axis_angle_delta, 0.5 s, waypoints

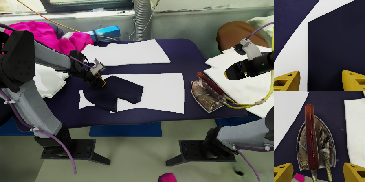R 266 -406 207, 47 14 -87, 33 -94 2, 58. L 383 221 24, 35 -52 -78, -80 -60 3, 47. Camera -84 -8 553, 59 2 -81, 1 -100 -1

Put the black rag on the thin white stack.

right position: -0.9 0.6 1.8; rotation: 0.56 0.09 -0.83 2.7
left position: 0.8 0.5 -1.9; rotation: 0.42 -0.82 0.39 1.2; gripper: 0.4
